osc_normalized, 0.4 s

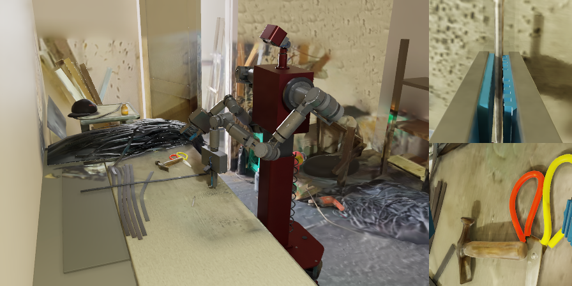R 385 -314 137, 69 -28 -67, -72 -23 -65, 74. L 382 104 32, 1 -1 -100, 26 -97 2, 4. Camera 952 1677 842, -32 -88 -34, -94 34 0

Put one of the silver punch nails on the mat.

[0.051, 0.033, 0.045, 0.166, 0.032, -0.157, -1.00, -0.001, 0.003, 0.054, 0.000, 0.000, 0.000, 1.00]
